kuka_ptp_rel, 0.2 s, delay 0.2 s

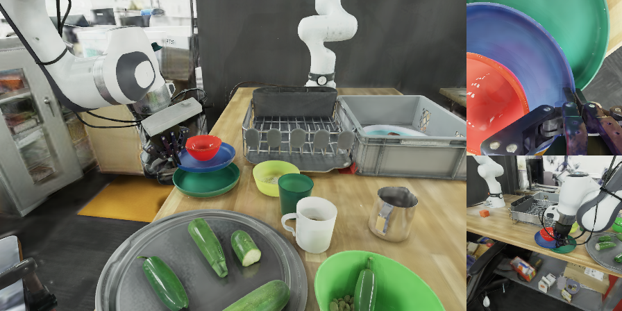R joints 23 36 1 -119 -18 164 -47, 563 257 57, 19 -2 -98, -98 5 -19, 5. Camera 291 -353 408, 54 70 -46, 77 -63 -5

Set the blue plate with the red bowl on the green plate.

PTP_REL {A1 -0.20, A2 1.43, A3 -0.64, A4 -0.12, A5 -0.64, A6 1.63, A7 0.05}
GRIP(0.0)
